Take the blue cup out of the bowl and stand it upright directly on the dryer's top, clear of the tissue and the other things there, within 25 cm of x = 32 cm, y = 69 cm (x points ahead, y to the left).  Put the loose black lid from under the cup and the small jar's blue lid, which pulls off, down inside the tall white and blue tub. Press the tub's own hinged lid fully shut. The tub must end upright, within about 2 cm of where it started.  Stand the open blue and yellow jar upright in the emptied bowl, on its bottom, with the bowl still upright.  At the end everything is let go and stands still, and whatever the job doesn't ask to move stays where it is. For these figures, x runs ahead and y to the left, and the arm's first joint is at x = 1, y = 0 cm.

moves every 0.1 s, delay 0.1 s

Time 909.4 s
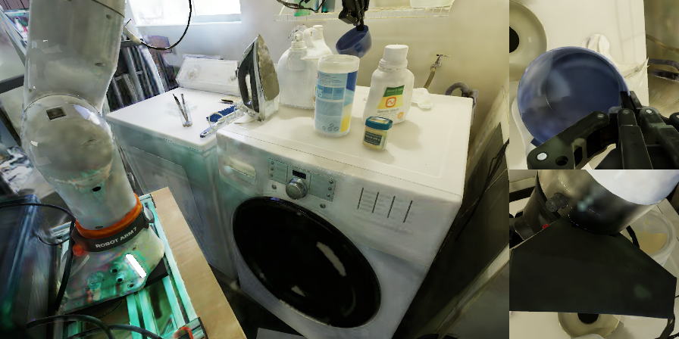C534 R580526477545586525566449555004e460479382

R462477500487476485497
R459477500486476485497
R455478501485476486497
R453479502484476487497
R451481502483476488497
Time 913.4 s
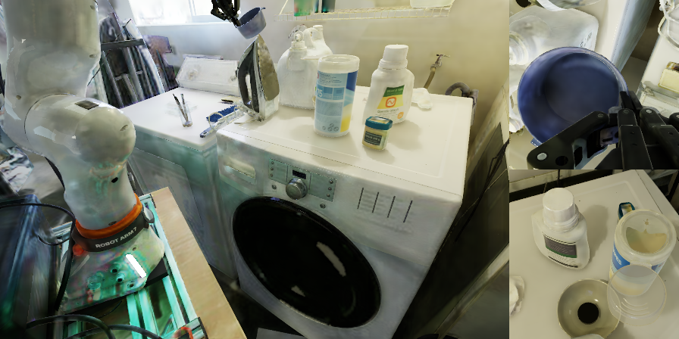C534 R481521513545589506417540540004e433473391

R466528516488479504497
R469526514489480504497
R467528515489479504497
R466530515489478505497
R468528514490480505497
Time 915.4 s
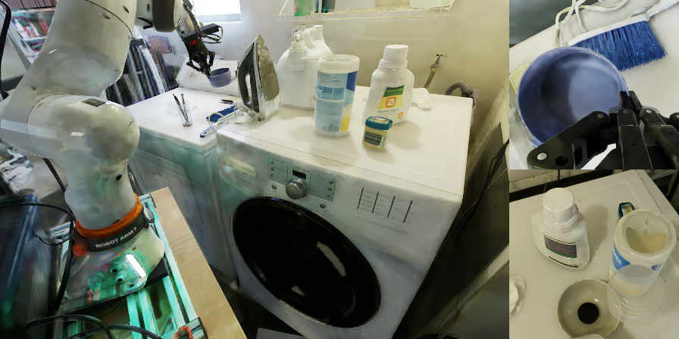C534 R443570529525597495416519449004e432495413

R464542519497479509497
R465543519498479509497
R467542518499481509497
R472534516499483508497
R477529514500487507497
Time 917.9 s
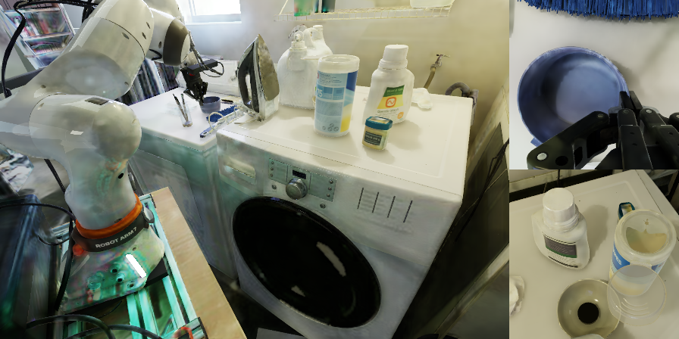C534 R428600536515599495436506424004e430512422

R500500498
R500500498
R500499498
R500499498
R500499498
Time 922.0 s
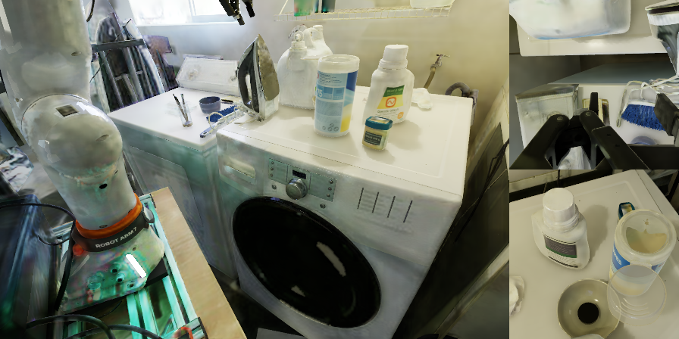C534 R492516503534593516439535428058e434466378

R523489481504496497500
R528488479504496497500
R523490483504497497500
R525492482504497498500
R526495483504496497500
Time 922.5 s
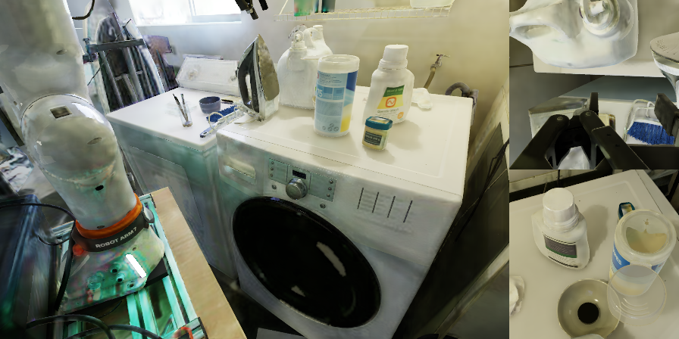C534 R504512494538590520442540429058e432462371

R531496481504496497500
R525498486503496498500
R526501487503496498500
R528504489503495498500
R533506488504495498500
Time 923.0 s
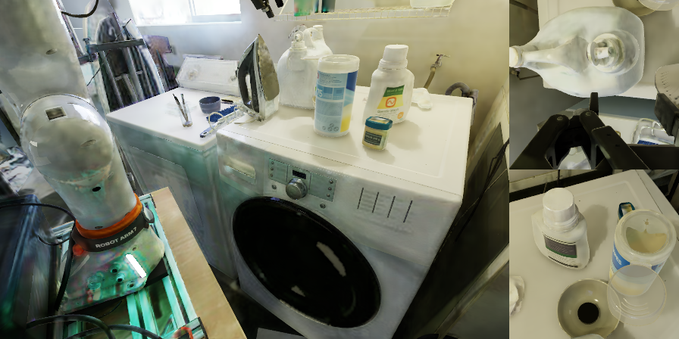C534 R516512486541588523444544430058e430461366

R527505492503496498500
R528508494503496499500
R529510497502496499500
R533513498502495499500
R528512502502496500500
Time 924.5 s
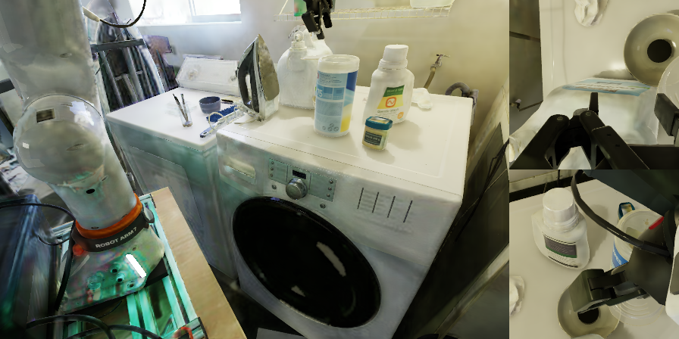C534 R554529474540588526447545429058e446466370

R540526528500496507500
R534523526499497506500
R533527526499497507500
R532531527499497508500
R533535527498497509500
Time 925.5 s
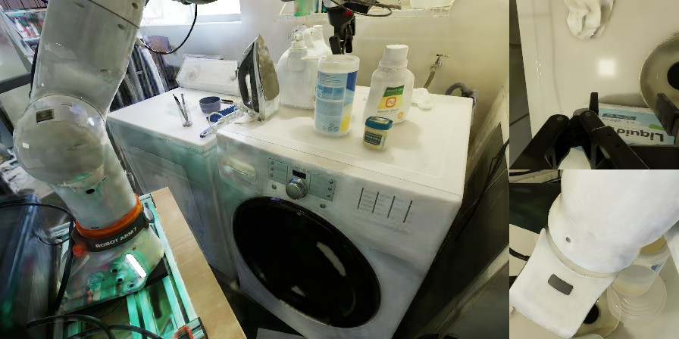C534 R573550481528594521442534426058e468487383

R510539517499499508500
R505542513499499509500
R501542510498499509500
R493541502497499511500
R486539495496499513500
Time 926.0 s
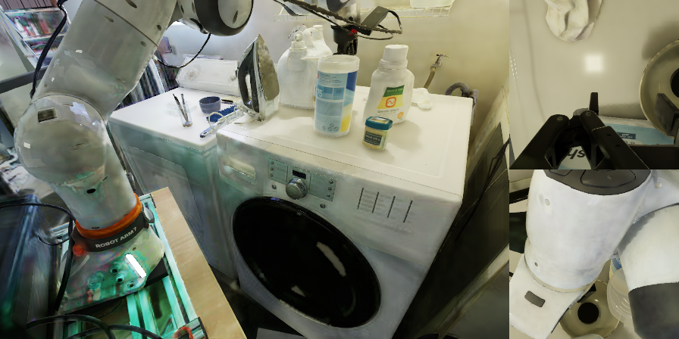C534 R575564482519597517438526426058e474498388

R485529494497499512500
R483521490497498512500
R483514488497498512500
R482512487497498511500
R485509491498498510500
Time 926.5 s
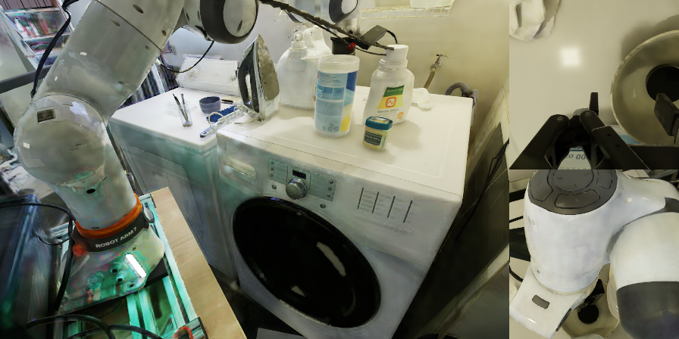C534 R570574476508599511435513425058e476501388

R485508493498497509500
R485507495498497509500
R486505496498497508500
R487504497499498508500
R489503498500498508500
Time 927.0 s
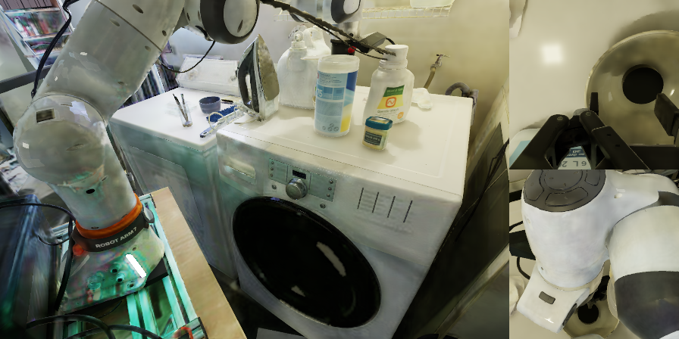C534 R566576472501600506435505424058e476501388

R490503498500498508500
R490502498500498507500
R492502501501498506500
R494501504501498505500
R495501505502498505500
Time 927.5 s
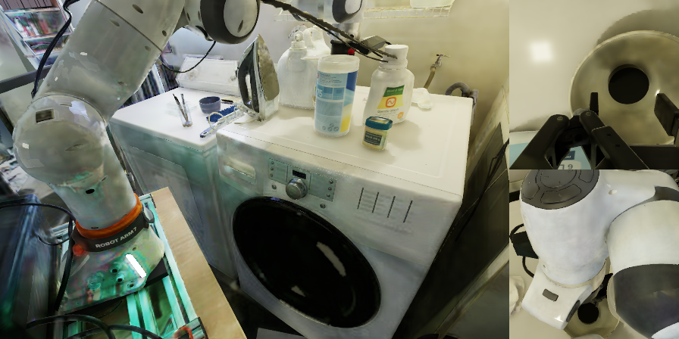C534 R564577469496600503435500424058e477501387

R495501506502498504500
R496501506502498504500
R496501506502498504500
R498501506502498503500
R501501506502499502500
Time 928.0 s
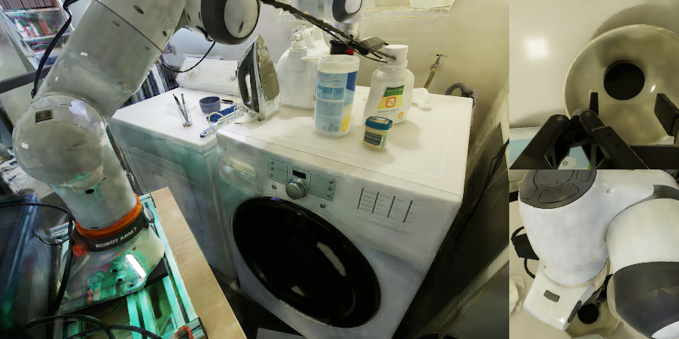C534 R562577469493600503436498423058e477501387

R503501505
R503501503
R502500502
hold
hold
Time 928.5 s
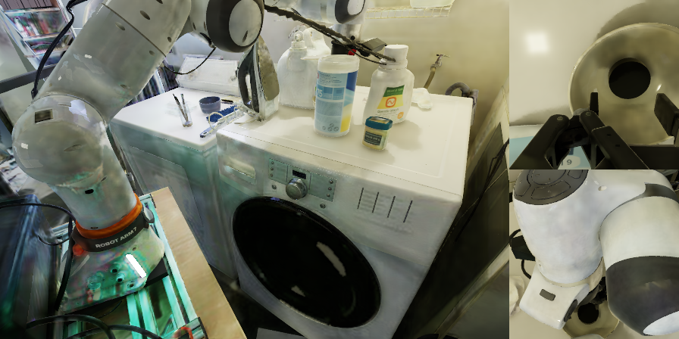C534 R563577470492600505437499423058e478504388

hold
hold
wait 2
R497507495498499501500
R495515490496499502500
R495521490496499502500
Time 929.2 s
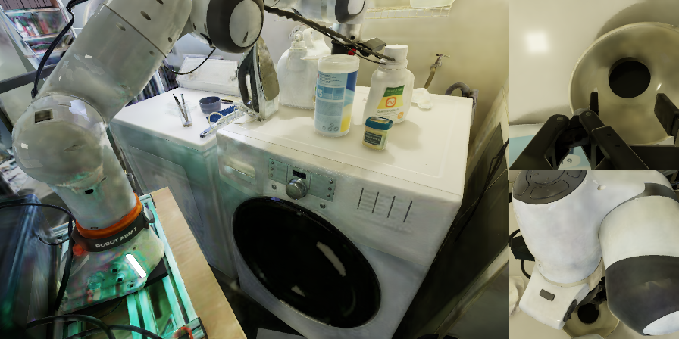C534 R563577470491600504437498422058e478504388

R496525491496499501500
R498524492497499501500
R500517494
R502513495
R503511495
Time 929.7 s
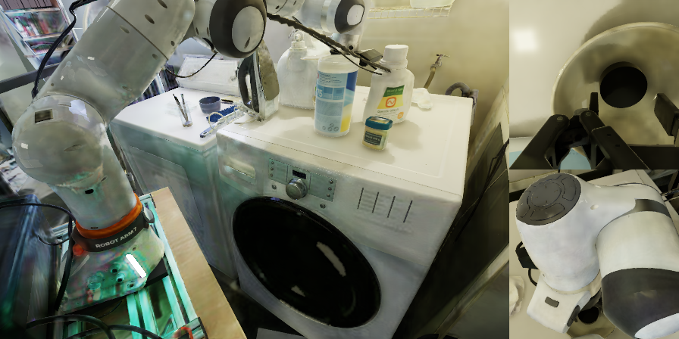C534 R560584468487599502438493422058e479506388

R503511496
R503513496
R504514497499500497500
R505514497500500497500
R506512497500500496500
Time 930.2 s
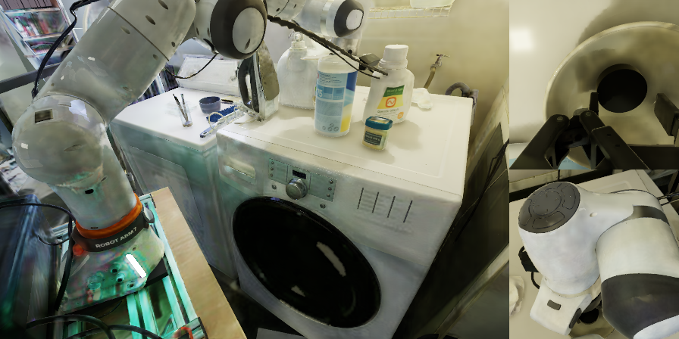C534 R559587468486599501438492422058e479507389

R506509497500500496500
R506506497500500496500
R505504497500500497500
R505503497499500497500
R504502496
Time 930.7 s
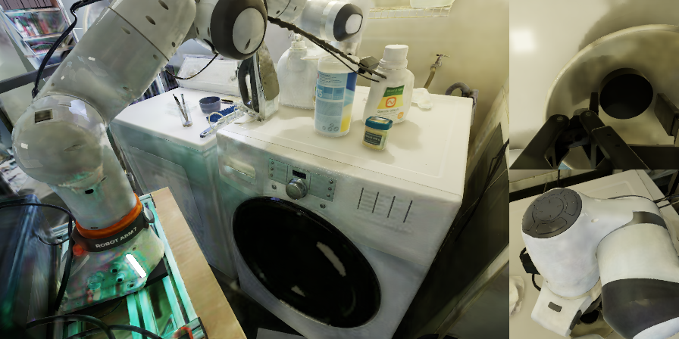C534 R560589468487599501438493422058e479507388

R503500496
R501499497
R500498498
R499498499
R499498499
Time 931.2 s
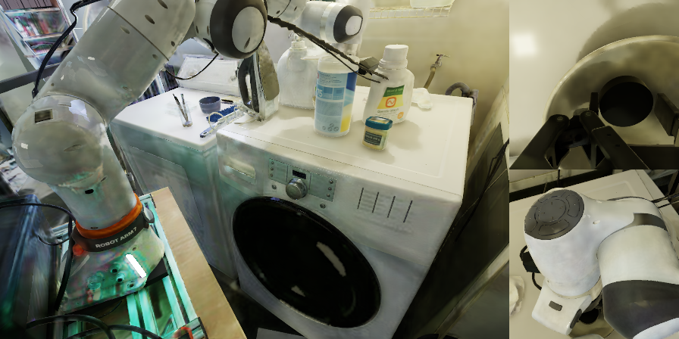C534 R561590467489599501438494422058e479506388

hold
hold
hold
hold
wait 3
R500500500500500500460
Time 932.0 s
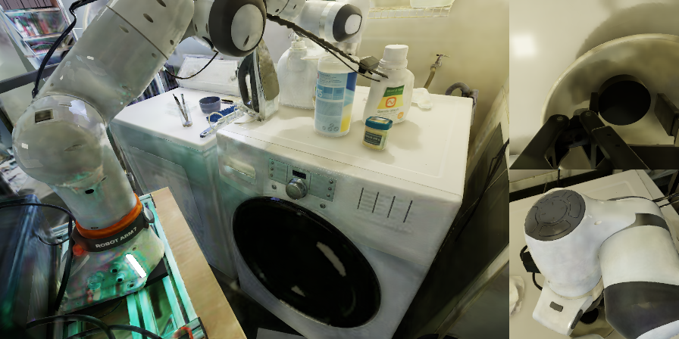C534 R561590467489599500438493422058e479506388

R500500500500500500460
R500500500500500500460
R500500500500500500460
R500500500500500500460
R500500500500500500460
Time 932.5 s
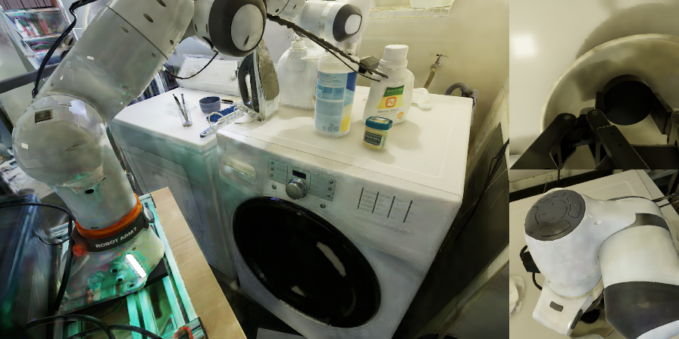C534 R561590467489599500438493422049e479506388

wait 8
R501491500
R502481500
R505471502499499498490
R507463504498499496490
R515461504495497490490
R523463503494496485490
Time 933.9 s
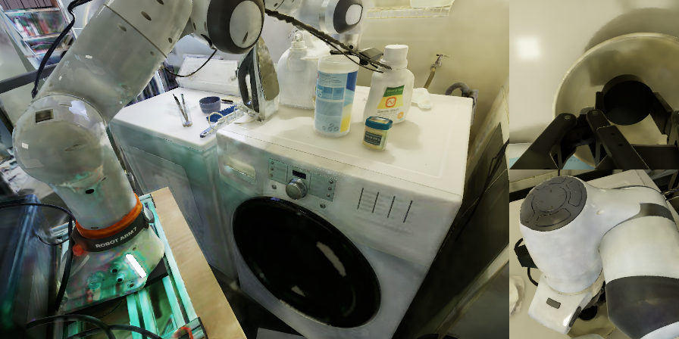C534 R563583468493600500439496421049e478504389

R532466496492496481490
R539469491492496479490
R543466487491498478490
R543462484489500477490
R532455484487503478490
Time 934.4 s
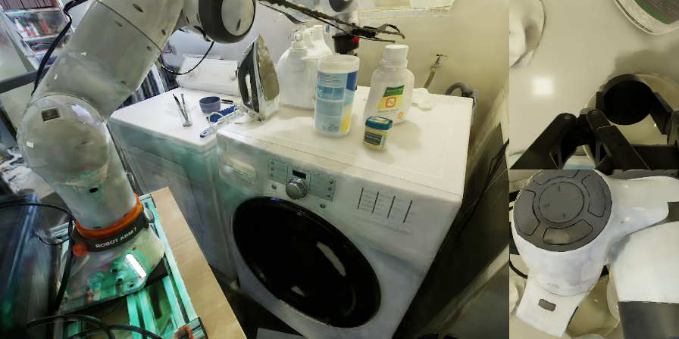C534 R576569465519598489443501418049e474501391

R522449487486505478490
R507444490486507479490
R496442489485508481490
R482442484484510482490
R474442480483511483490
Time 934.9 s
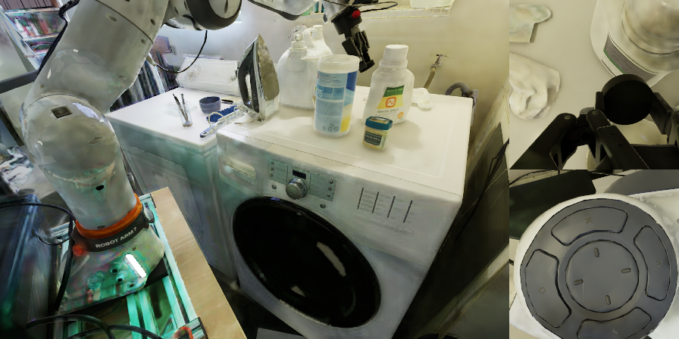C534 R583550459545584470440503420049e468497394

R462448473483512483490
R453453467483513484490
R449468464487512488490
R449480463490510491490
R453489464493508494490
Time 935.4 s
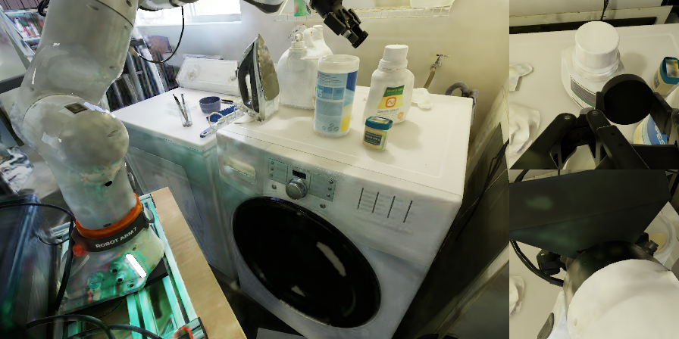C534 R571531451555565448431501428049e456487395

R462495469495506496490
R467499473496505498490
R471501477497505498490
R474502481498504499490
R477502485498504499490
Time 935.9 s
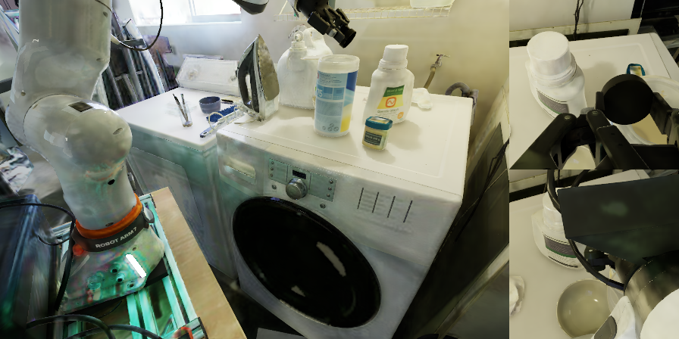C534 R560529442555559441427500432049e448477390

R480500488499503499490
R483499490499503498490
R484499491
R485499492
R485499493
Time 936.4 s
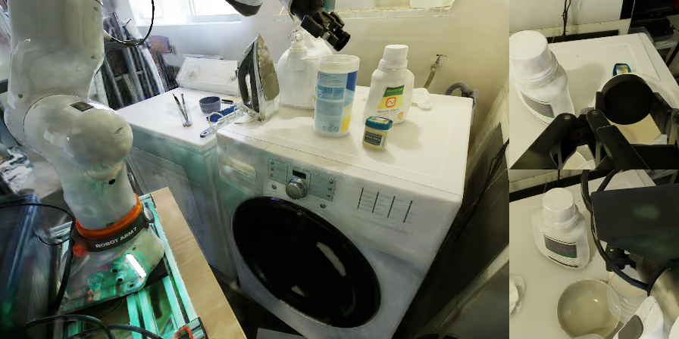C534 R555530438554558439425500434049e445474386

R487498494
R490498497
R492497499
R494497500
R495498501
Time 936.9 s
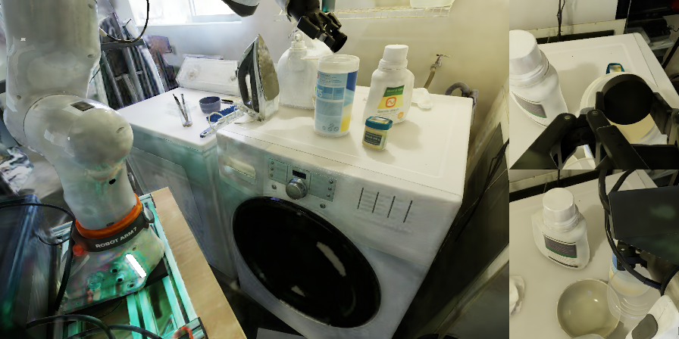C534 R553530436553558439425499434049e443472385

R495498502
R496498502
R496498501
R498499500
hold
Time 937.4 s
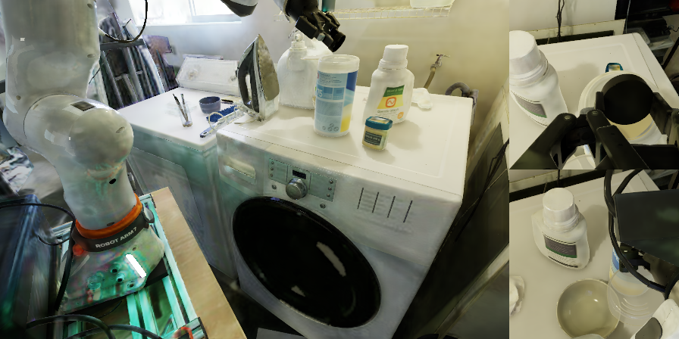C534 R551529436554558438424500434049e443472384

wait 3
R501505500
R501509500
R502512500
R503513501
R504514501
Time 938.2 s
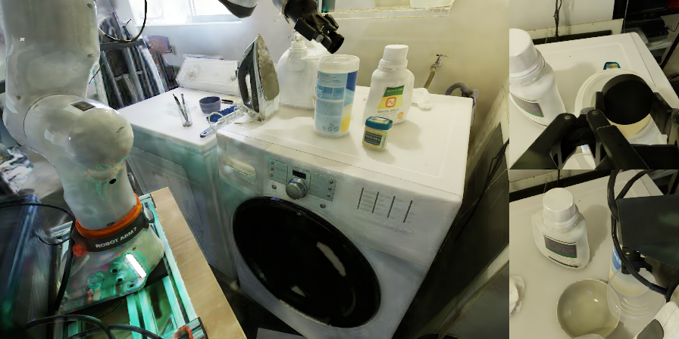C534 R551531436553557438424500435049e443472384

R505514502
R506515503
R507513505
R508511506
R508509506
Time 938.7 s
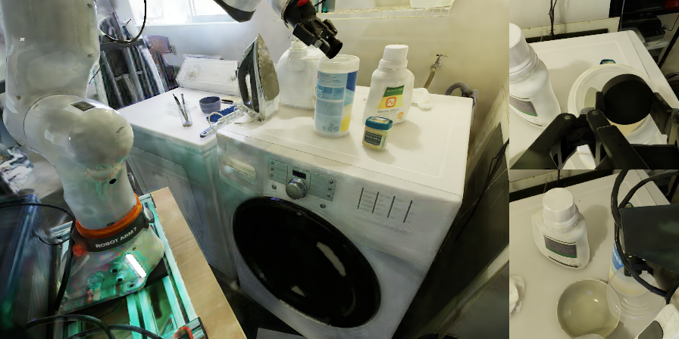C534 R550533435552557436423499436049e443472384

R509508507
R509507507
R508506505
R505504504
R503502503
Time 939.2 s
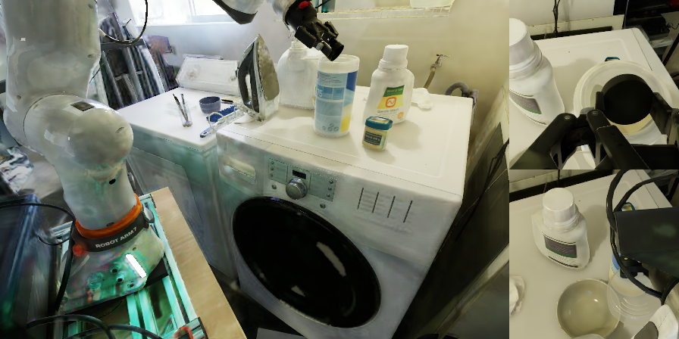C534 R551535436553557438424500435049e443472385

R501500503
R501498502
R501498501
R501498501
hold
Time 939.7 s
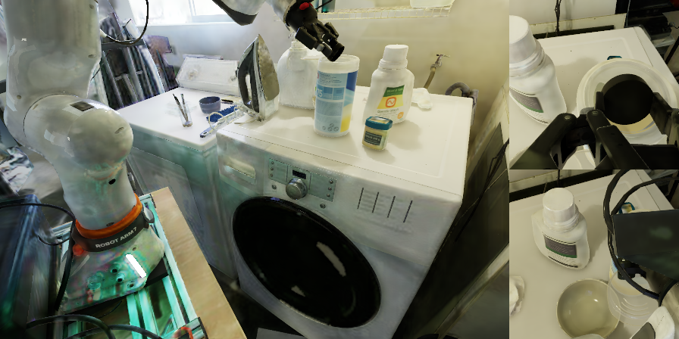C534 R552536436554558438424500434049e444472385

hold
hold
hold
hold
R499500499499501500514
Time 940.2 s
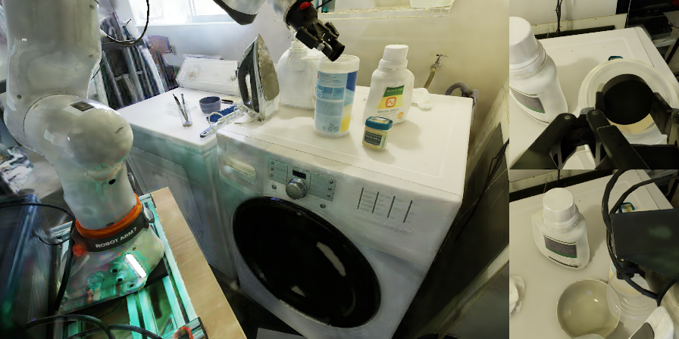C534 R552536437554558439424501434049e444472385

R499499499499501500508
R499499499499501500508
R499499498
R498499498
R498499498
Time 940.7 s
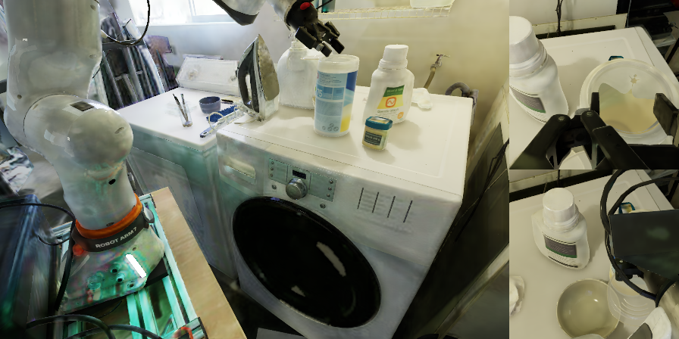C534 R552536437554558438424501435056e444473386

R499499499
hold
hold
hold
R502487496502500502500
R505474492505500505500
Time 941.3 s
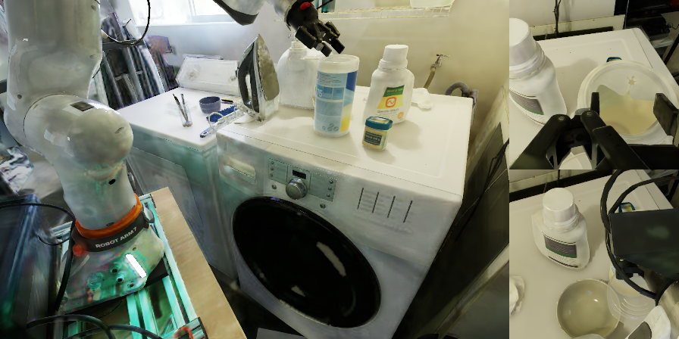C534 R552535436553557437424500435056e444473385

R512475482511500510500
R517481473517500515500
R520492466521499518500
R523501466524498519500
R521510468524497518500
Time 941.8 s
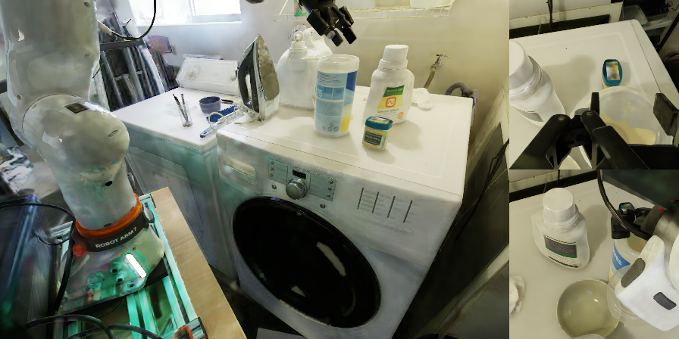C534 R558529429543571445422498437056e446471380

R519515471525497518500
R516521474524497517500
R515524476525497517500
R514527477525498517500
R513528478525498516500
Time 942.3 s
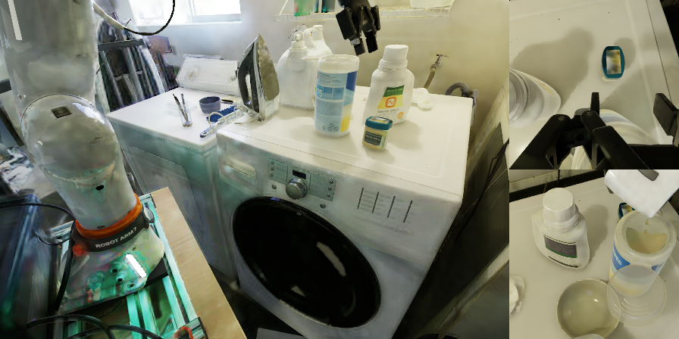C534 R566535417523592467423497436056e451469372

R514532480524499516500
R516535482524499515500
R517538484524499515500
R519539484524499515500
R520539486523500515500
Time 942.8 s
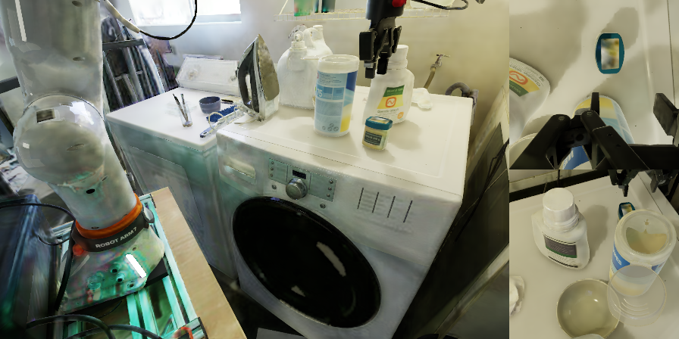C534 R569548408500600495424497435056e458471367

R519535487521500514500
R515527492517500511500
R511522498514500508500
R507517503511500506500
R505513505509500505500
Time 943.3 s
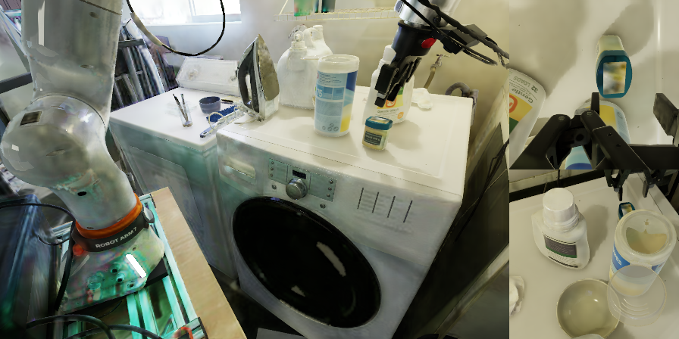C534 R574561402484598515424498435056e469478364

R504510504508500504500
R504508502507500503500
R504506500506501502500
R504505500506501502500
R503505500506501502500
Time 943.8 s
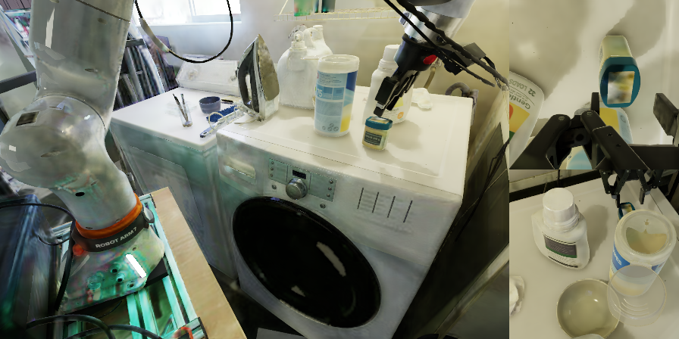C534 R574567402479596520424498434056e473481364

R503505500506501502500
R503503500506501502500
R503500500505501501500
R503498500504501500500
R503496501504501500500
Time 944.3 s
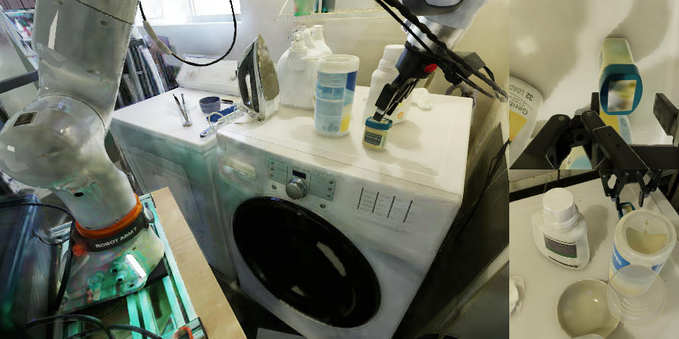C534 R574570402477595523424498434056e474483363

R503495501504501500500
R503495501504501500500
R503496500
R501498499
hold
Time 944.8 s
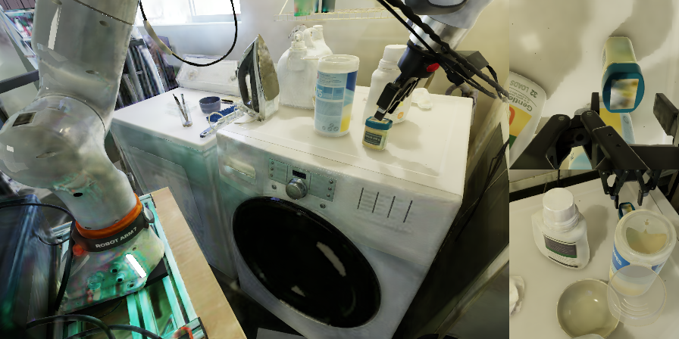C534 R575569402478594526424500435056e475483362

hold
hold
hold
hold
hold
